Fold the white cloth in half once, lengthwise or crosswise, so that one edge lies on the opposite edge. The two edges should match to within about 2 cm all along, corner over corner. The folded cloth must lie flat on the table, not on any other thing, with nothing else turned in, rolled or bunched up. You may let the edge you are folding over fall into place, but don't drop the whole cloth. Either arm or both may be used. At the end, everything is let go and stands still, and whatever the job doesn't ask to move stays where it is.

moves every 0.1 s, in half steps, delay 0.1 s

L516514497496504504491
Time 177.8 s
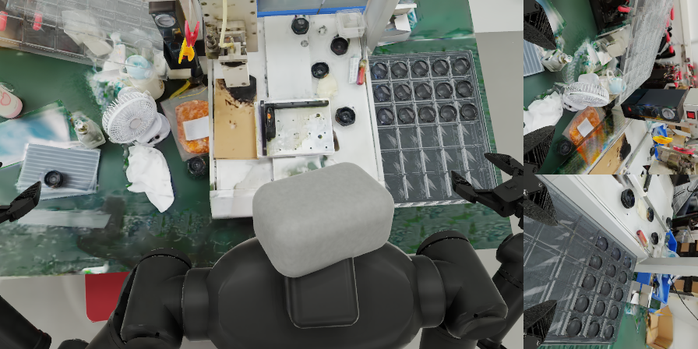C577 R624729312465559573590499544093e596709201 L375697298535557574591500458092e409692199

L530530494494508508492
L559560487487516511484
L579580482481522515488e523480447
L591592479477526517483e521470443
L592598473475526519488
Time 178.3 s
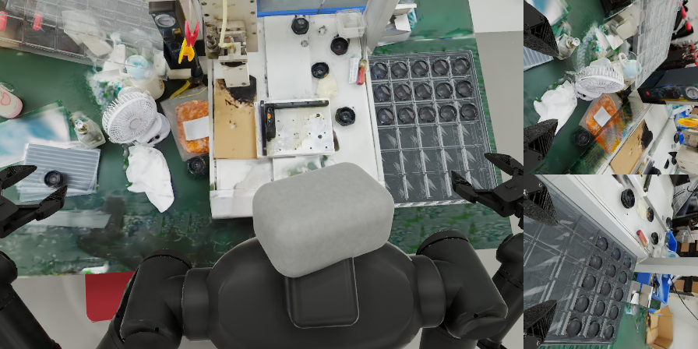C577 R624729312465559573590499544093e596709201 L389711295537570562583504445075e413690192

L592602475477526519483
L593602477477526517488
L589604479477526517483
L587606479477528517488
L583608479477528517483
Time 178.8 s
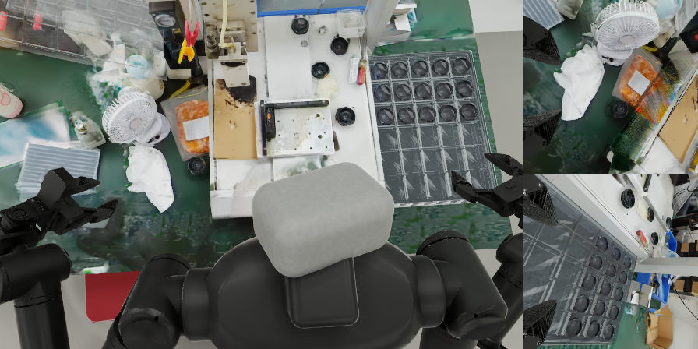C577 R624729312465559573590499544093e596709201 L409737291533586539569506428052e413685187

L579612478477528517488
L569612480477526515483
L561610481477526515488
L543596486485518509492
L529582490492510502500
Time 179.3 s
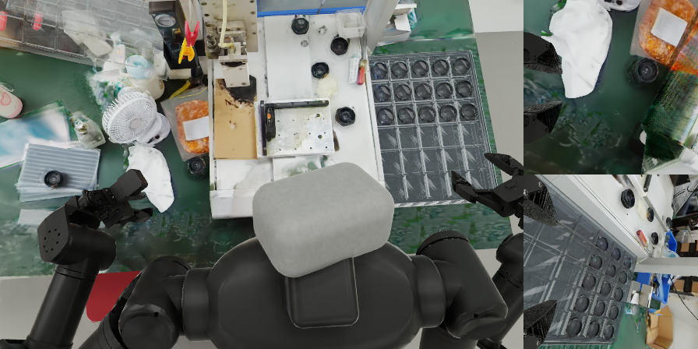C577 R624729312465559573590499544093e596709201 L424763287526595518553502415032e404680194

L514560493
L506540496
L502520500
L500508500
hold
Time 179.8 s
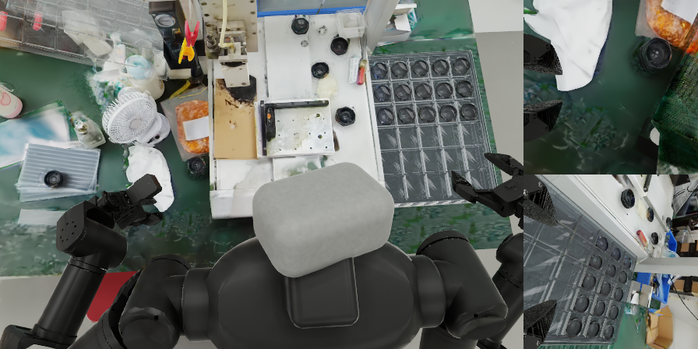C577 R624729312465559573590499544093e596709201 L425772286527595516552499414032e403682198

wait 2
L502512502
L504526500
L506532498502502500500
L504530498
L502524498
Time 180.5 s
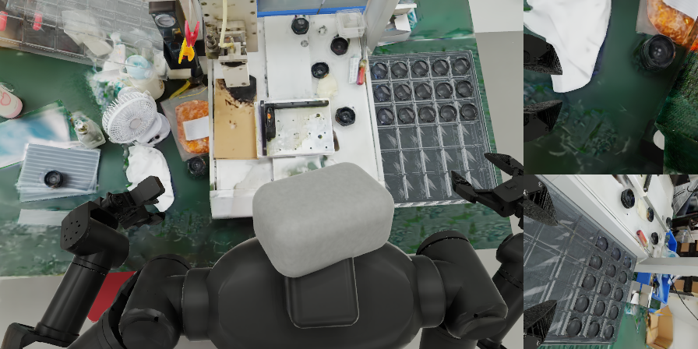C577 R624729312465559573590499544093e596709201 L426777287527595517551501414032e403683198

L500520498
L502510500500500500467
L500504498500500500467
L500500500500500500476
L500500500500500500492
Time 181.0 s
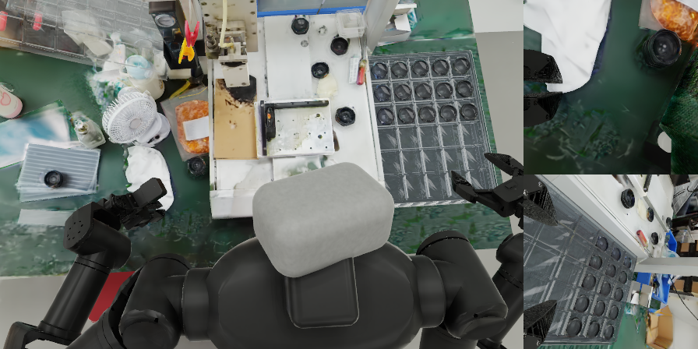C577 R624729312465559573590499544093e596709201 L426780287527595517551501414008e403684199

L500500500500500500491
L500500500500498500491
L507484486
L515468475
L529470456
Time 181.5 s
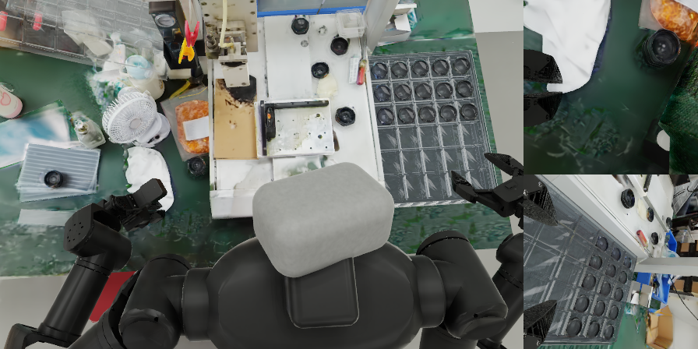C577 R624729312465559573590499544093e596709201 L427777284527595517551501414008e404683196

L535478444
L533490448
L524494461
L511498479
L504498492
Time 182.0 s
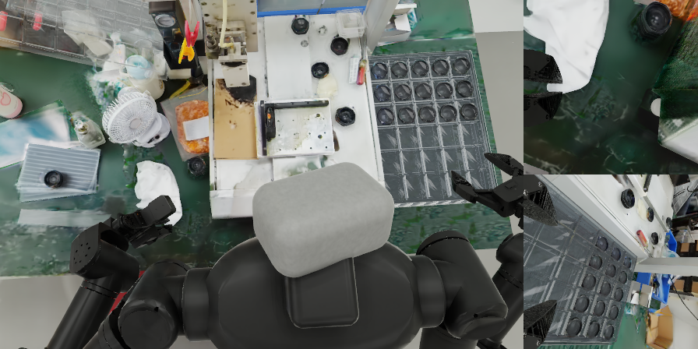C577 R624729312465559573590499544093e596709201 L434774274527595517551501414008e408678188

hold
hold
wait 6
L496478506
L491456514
L480432535
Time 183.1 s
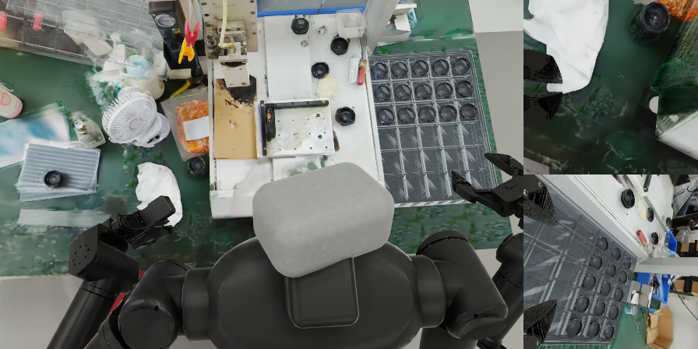C577 R624729312465559573590499544093e596709201 L433770275527595517551500414008e407678189

L469420550500498502491
L456426576
L451438587504498502491
L441462593
L438478597502498502491
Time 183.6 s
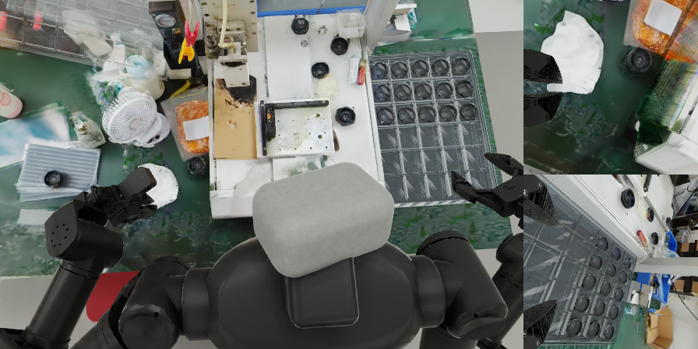C577 R624729312465559573590499544093e596709201 L425756289527595516553500415008e401679198

L438504597
L443522593500498500491
L447546581
L452560573500496502491
L465572552
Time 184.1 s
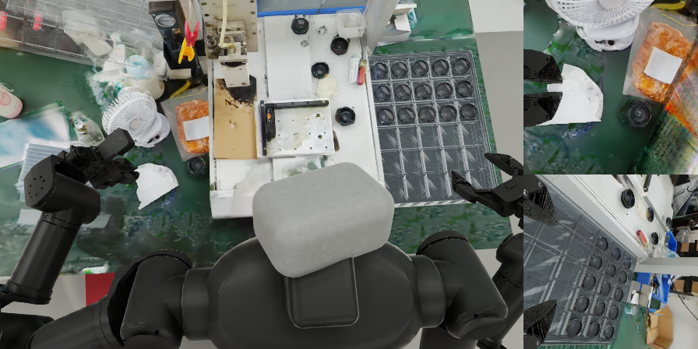C577 R624729312465559573590499544093e596709201 L411760311526595518554501416008e393680218

L474574537
L485560519
L491542510498498500491
L498520504
L500508500
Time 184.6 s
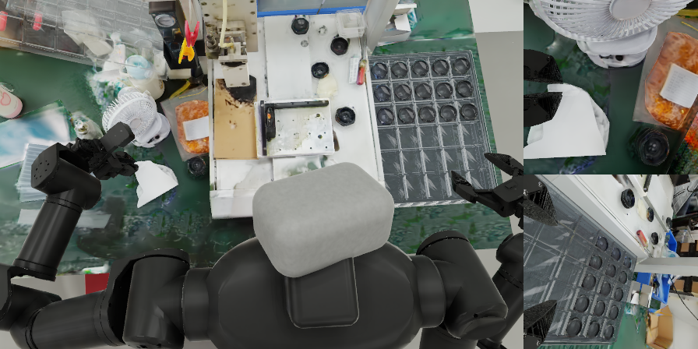C577 R624729312465559573590499544093e596709201 L407774318526595518556500417008e393683228

hold
hold
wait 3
L500500500500500500517
L500500500500500500517
L500500500500500500515
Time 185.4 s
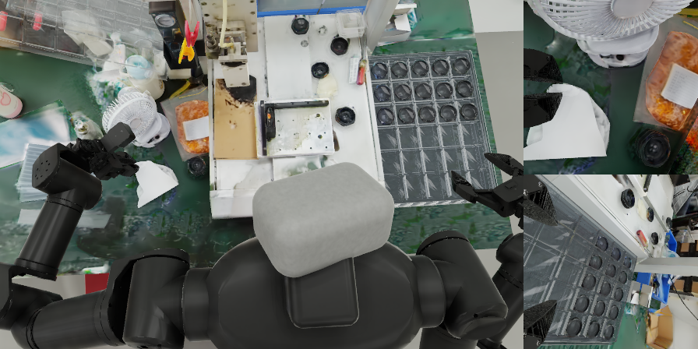C577 R624729312465559573590499544093e596709201 L406774318525595518556500417014e393683228

L500500500500500500507
hold
hold
hold
hold
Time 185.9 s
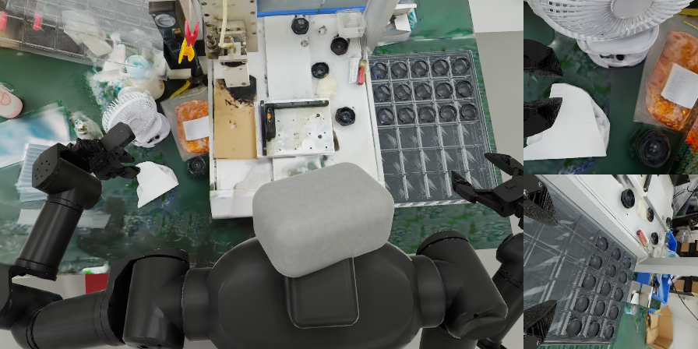C577 R624729312465559573590499544093e596709201 L406774318525595518556500417024e393683227

L500478498
L500456494
L505428474
L511410453
L513422443
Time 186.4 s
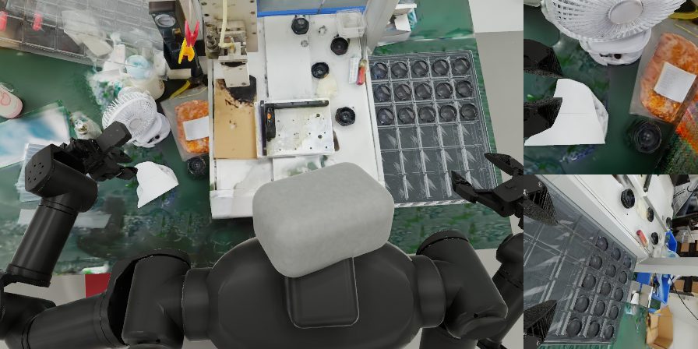C577 R624729312465559573590499544093e596709201 L408764314526595517556500417024e392680223

L511440443
L511464453
L508476466
L503488482
L500496494
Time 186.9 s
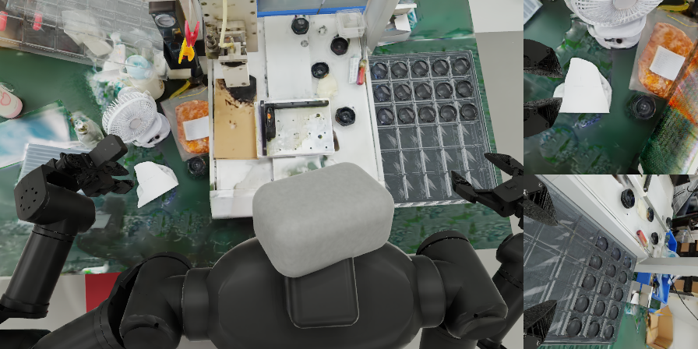C577 R624729312465559573590499544093e596709201 L410753304526595518555501417024e394678211

hold
hold
hold
hold
hold
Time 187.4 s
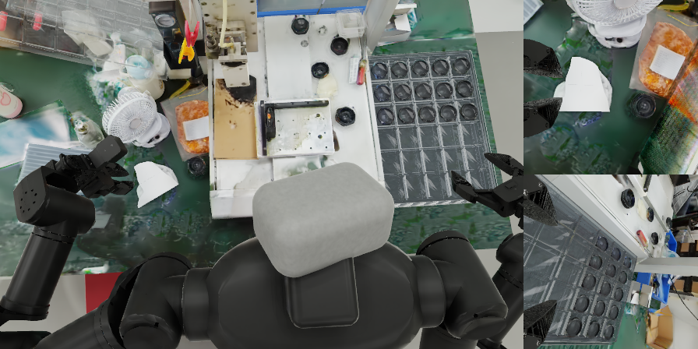C577 R624729312465559573590499544093e596709201 L410753303526595518556501417024e394678210

hold
hold
hold
hold
hold
